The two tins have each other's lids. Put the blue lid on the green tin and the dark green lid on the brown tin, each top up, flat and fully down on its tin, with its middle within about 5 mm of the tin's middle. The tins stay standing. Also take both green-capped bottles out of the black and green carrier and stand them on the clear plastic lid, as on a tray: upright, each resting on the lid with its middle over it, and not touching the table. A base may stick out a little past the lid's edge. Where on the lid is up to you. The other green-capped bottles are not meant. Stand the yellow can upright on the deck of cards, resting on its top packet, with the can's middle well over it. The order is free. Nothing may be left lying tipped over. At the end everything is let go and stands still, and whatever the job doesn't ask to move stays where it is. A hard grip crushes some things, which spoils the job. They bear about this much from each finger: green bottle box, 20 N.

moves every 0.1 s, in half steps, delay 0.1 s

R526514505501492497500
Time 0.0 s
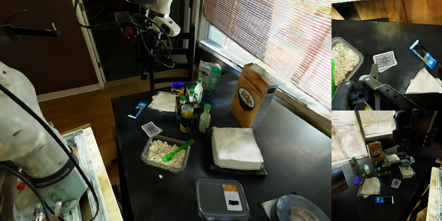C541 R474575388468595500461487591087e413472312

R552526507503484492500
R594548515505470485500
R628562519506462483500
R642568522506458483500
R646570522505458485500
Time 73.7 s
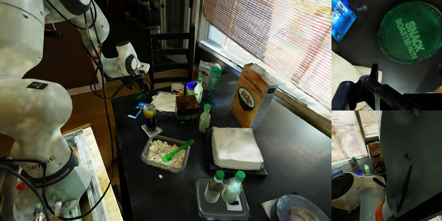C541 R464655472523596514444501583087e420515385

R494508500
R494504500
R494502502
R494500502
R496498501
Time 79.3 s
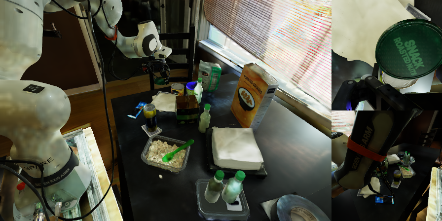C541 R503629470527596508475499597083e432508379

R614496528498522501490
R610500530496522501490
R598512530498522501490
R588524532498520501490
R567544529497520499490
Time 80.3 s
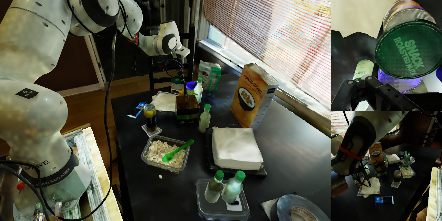C541 R524636474528596501499499600083e442524385

R509546507498508501490
R508538503498506501490
R507530502
R505526502
R506520504
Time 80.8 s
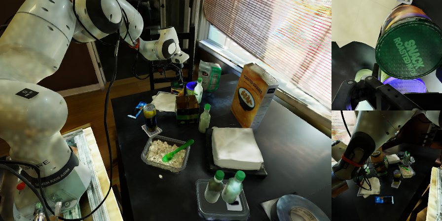C541 R524641474528596499502500600083e443529387

R506516504
R507514506
R507514506
R507514506
R507514506
R507514506
R508510503
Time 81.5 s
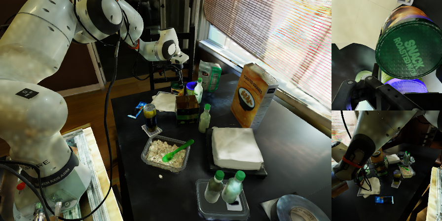C541 R524642475528596499503500600083e443530387

R507506502
R506500500
hold
hold
R496498500
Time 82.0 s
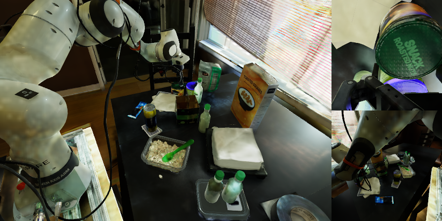C541 R525643475528596499503500600083e444532387

R493500498
R493500498
R495500498
R497500497
hold
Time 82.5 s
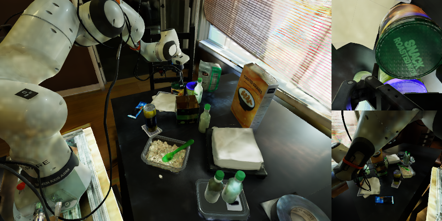C541 R525643475528596499503500600083e444532387

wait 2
R500502500
R499506503
R499506503
R501506502
R503504503
R503504503
R503504503
R503504503
R503504503
R503502503
R503502503
R503500503
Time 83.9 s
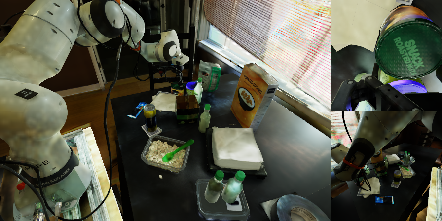C541 R524644475527596499503500600083e444532387

hold
hold
hold
hold
hold
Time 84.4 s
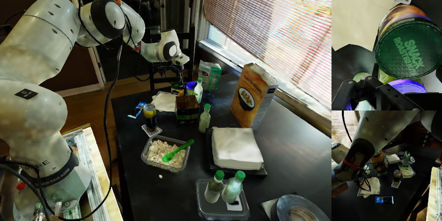C541 R525644475527596499503500600083e444533387

R500500500500500500514
hold
hold
hold
hold
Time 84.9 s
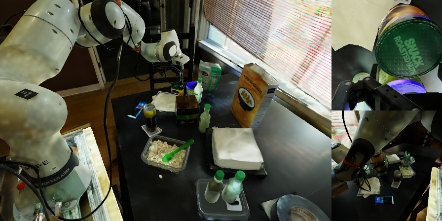C541 R525644476527596499503500600087e444533387

hold
R504496499
R506492500
R510490498
R512488497
R514476499
R518466497
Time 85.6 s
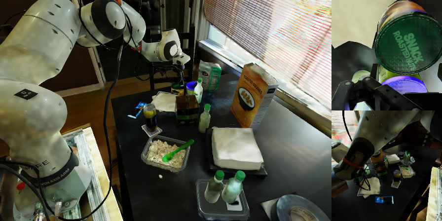C541 R526643476528596499504499600087e445532387

R512434497
R505404496
R484364493
R468338491
R456346485
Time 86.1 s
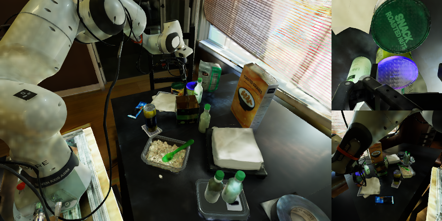C541 R528627478527596501504498600087e445527385

R449366479
R459418471493498498500
R472462468493500498500
R485490467495500498500
R493502471
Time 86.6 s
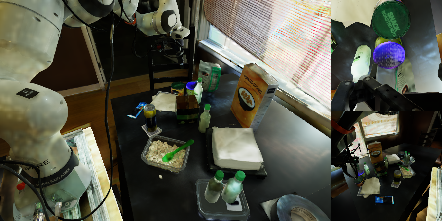C541 R523611479526596501503498600087e441516382

R494500474
R495496481
R494494485
R493496488
R494498491
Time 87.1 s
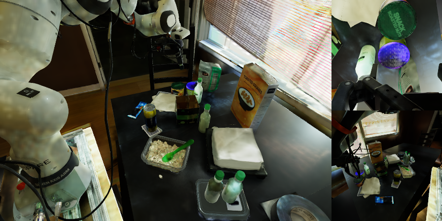C541 R522610476528596499503500600087e440514381

R498502494
hold
R503502501
R503502503
R502500506
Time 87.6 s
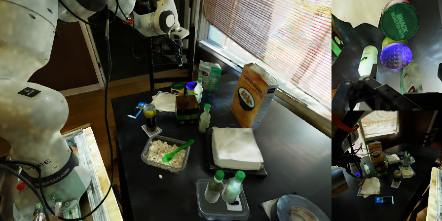C541 R522611475528596499503500600087e439513381

R502500506
R502500506
R502500506
R502500506
R502500506
R502500506
R501502504
R503504501
R503504501
R503504501
R503504501
hold
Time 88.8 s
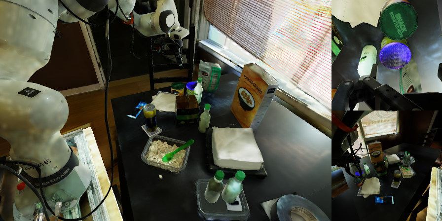C541 R522610476528596499503500600087e439513381

hold
hold
hold
hold
hold
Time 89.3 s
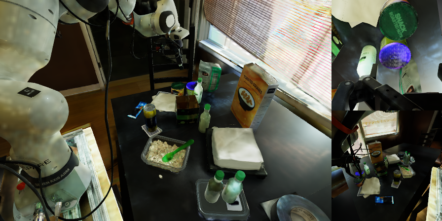C541 R522611476528596499503500600087e439514381

done
